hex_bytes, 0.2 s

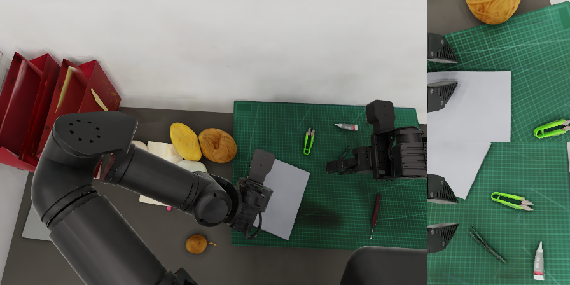R 344 772 181, -17 98 9, 99 17 -1, 30. L 121 836 146, 13 94 31, 92 0 -39, 29. Camera 856, 1 95 32, 100 -1 0

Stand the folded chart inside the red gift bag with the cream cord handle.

7FB7FF8028037FD7F7B898038047FD8007F7804FFF
